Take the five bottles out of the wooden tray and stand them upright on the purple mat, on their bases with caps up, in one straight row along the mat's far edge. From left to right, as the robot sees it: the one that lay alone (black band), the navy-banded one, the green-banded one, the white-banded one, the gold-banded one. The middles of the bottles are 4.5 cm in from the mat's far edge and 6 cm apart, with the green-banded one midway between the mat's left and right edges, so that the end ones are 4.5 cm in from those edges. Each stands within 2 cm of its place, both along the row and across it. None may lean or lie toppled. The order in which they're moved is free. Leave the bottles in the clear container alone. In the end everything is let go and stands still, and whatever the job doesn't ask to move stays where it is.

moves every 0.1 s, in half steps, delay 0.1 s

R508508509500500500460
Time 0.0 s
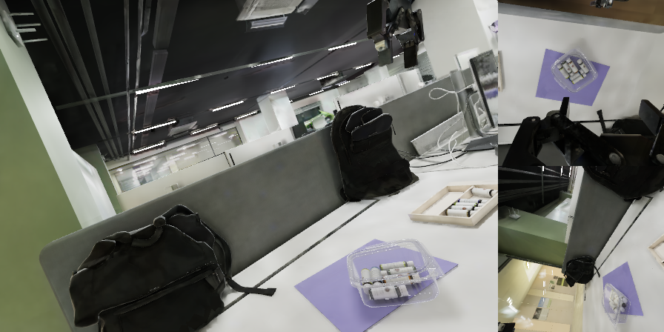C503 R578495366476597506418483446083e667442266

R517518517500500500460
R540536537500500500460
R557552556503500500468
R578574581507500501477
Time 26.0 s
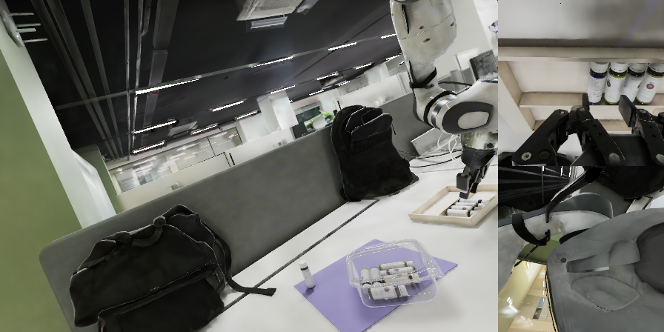C503 R649599445484591539407500462040e619449370

hold
hold
hold
hold
hold
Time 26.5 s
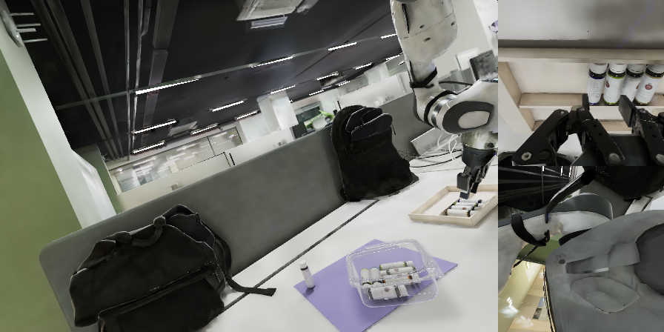C503 R649599444484591539408500462040e619449370

hold
R502510501500502500460
R502518501500502500460
R502524501500502500463
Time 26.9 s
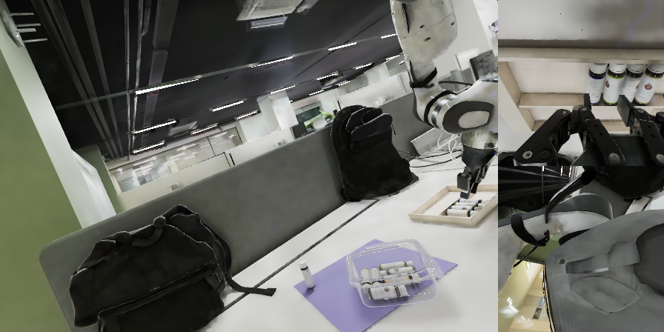C503 R649599444484591539408500462028e619449370

R503530503500502500472
R505536504501502498481
R507538503501502498490
R507540503
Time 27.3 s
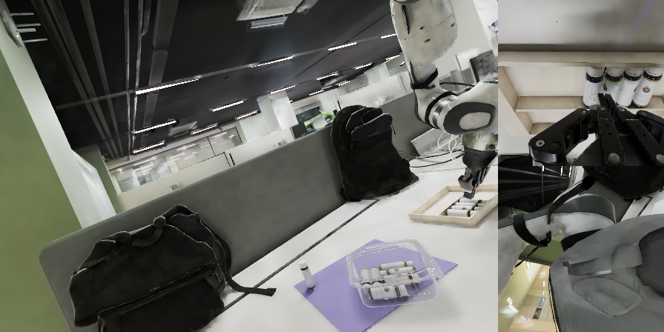C503 R648601443483591538408499462000e619450371

R509540505
R514538508
R520536511
R529530515
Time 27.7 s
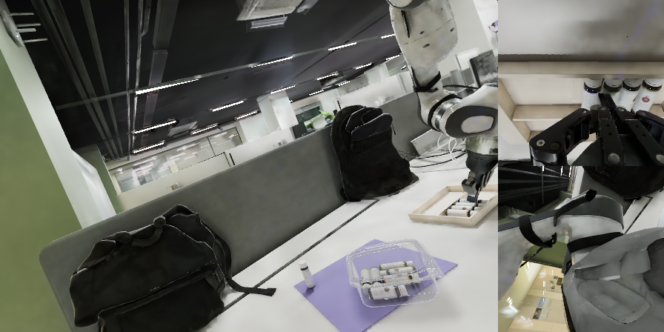C503 R649603442483591538408498462000e618451372

R537532517
R549532522
R558532524
R560532525
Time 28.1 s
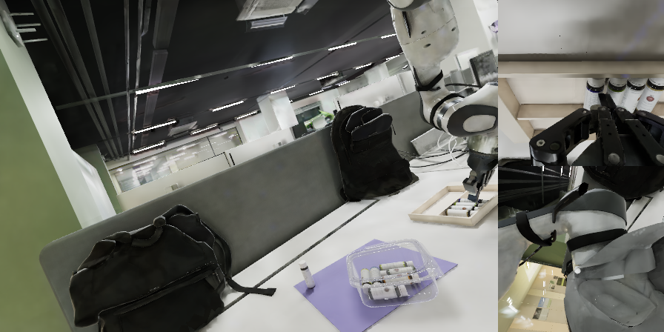C503 R651603443483590540407498463000e619452372

R555532524
R541518520
R525504517
R507492513
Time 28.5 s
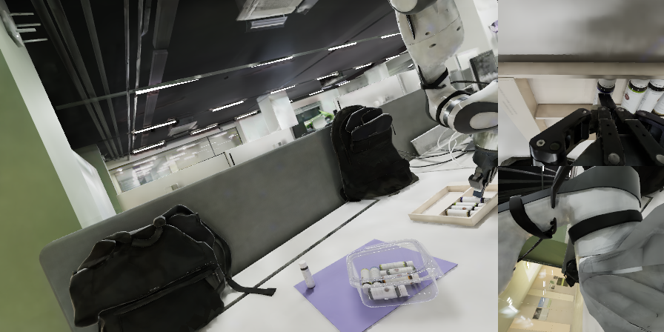C503 R657603445483590540408499462000e621452373

R491482511
R491482511
R494486508
R500494503
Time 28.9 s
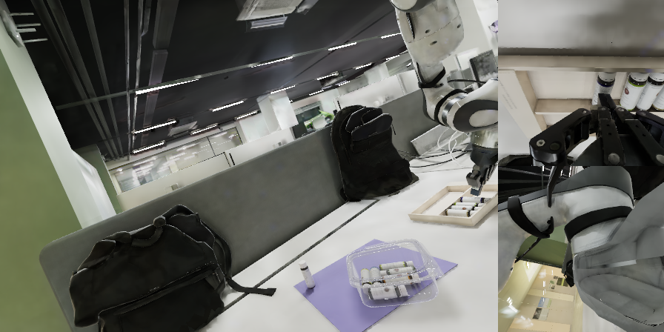C503 R655600447482590539408499461000e621451373

R507498498
R510502498498504496500
R510502498498504496500
R508500499
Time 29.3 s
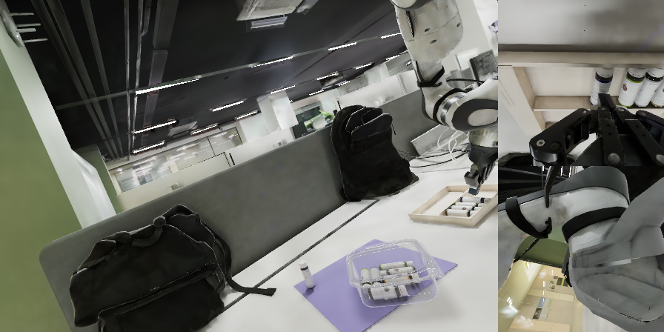C503 R655600446482590539408499461000e621451372

R506500499
hold
hold
hold
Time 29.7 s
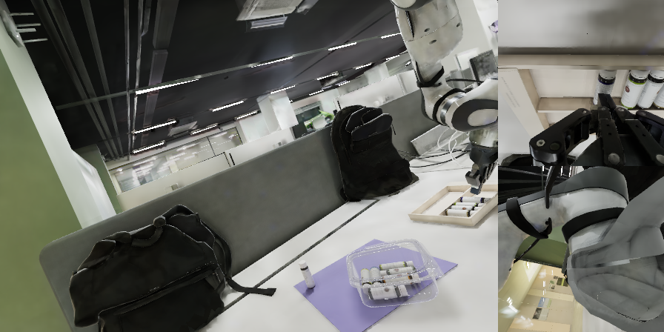C503 R656600446484591539407500463000e621451372

hold
hold
hold
R499500502500500500540
R498500499500500500540
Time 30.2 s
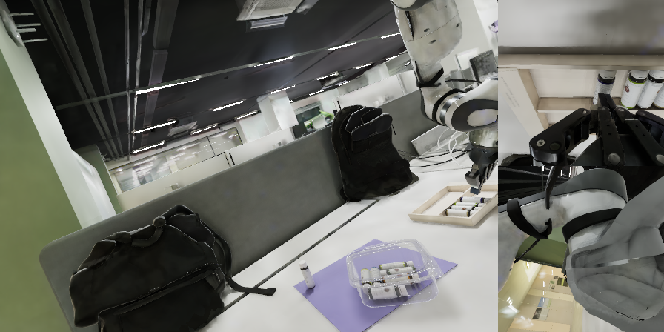C503 R656600446484591539407500463001e621451372

R498500499500500500537
R498498499500500500528
R500508500500500500520
R500518500500500500512
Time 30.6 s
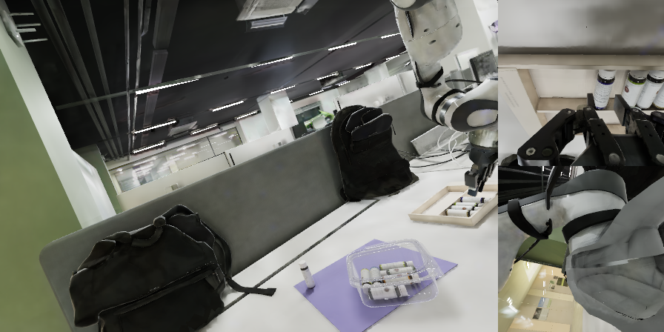C503 R656600446484591539407500462036e620451372

R502532501
R503546503
R506552505
R508554512
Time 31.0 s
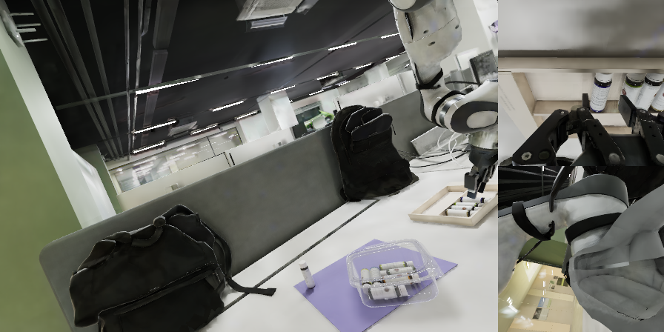C503 R655603445484591538407499463040e620452373

R510542510
R508530509
R508520509
R507514511
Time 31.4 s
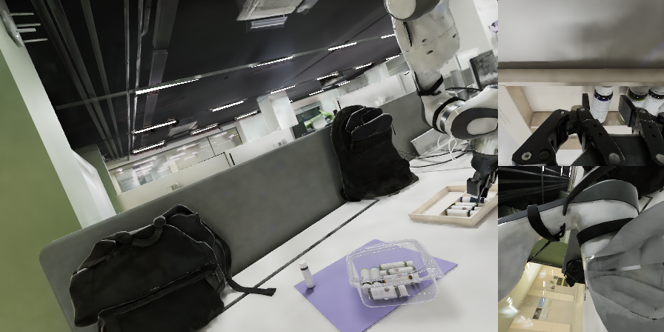C503 R655606444485592537407500463040e619455375

R506514512
R506514512
R505514509
R504512508
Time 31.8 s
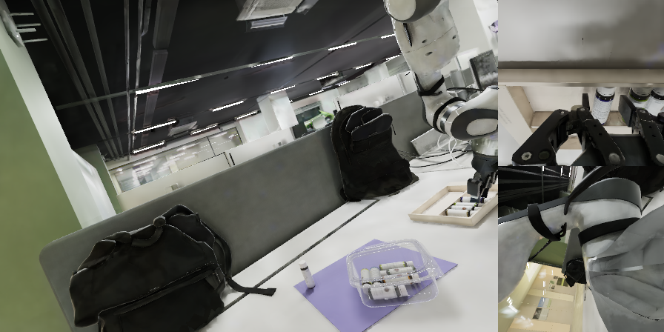C503 R656607445485591538407500463040e619456376

R502508504
R499504502
hold
R496496499
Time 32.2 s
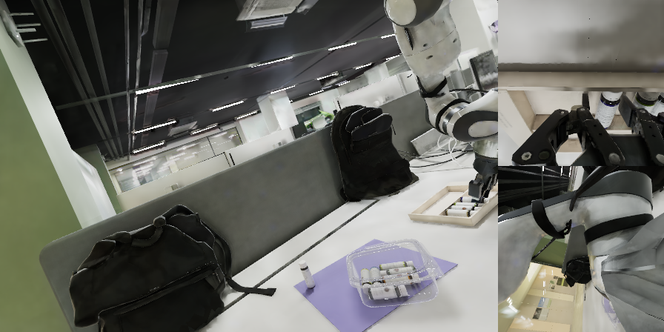C503 R656608446484591539407500462040e620457377

R497496500
R498496499
R498496499
R500496497
R500496497
R500496497
R500496497
R500496497
R500496497
R500496497
R500496497
R500496497
R500496497
R500498497
R500498497
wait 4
R500500500500500500460
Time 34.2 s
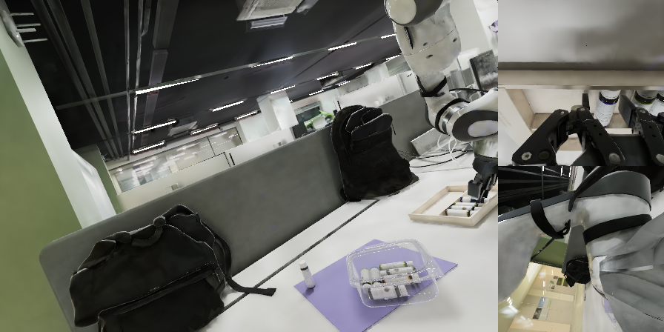C503 R656608446484591539407500463040e620457376

R500500500500500500460
R500500497500500500463
R499498494500500500472
R498482493500500500476
